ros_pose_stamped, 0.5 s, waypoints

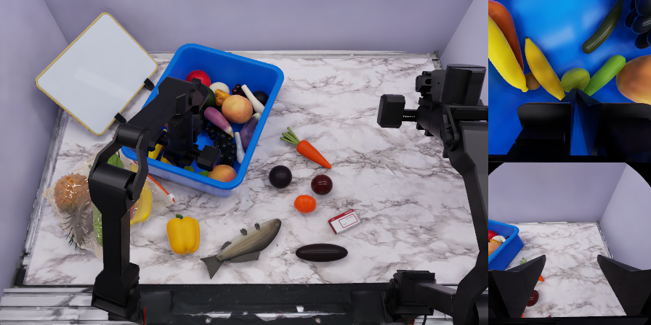R 354 -314 281, 77 -3 -63, -4 -100 0, 86. L 324 199 55, -20 9 -98, -34 -94 -2, 1. Camera -165 41 948, 49 0 -87, 1 -100 0
right_pose: {position: {x: 0.3540, y: -0.3143, z: 0.2809}, orientation: {x: 0.903, y: -0.017, z: 0.429, w: 0.007}}
right_gripper: {position: 0.0860}
left_pose: {position: {x: 0.3245, y: 0.1988, z: 0.0547}, orientation: {x: -0.979, y: 0.172, z: 0.107, w: 0.028}}
left_gripper: {position: 0.0007}

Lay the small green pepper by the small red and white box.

right_pose: {position: {x: 0.3540, y: -0.3144, z: 0.2812}, orientation: {x: 0.903, y: -0.017, z: 0.430, w: 0.007}}
left_pose: {position: {x: 0.3637, y: 0.1863, z: 0.0541}, orientation: {x: -0.978, y: 0.173, z: 0.109, w: 0.025}}
left_gripper: {position: 0.0049}
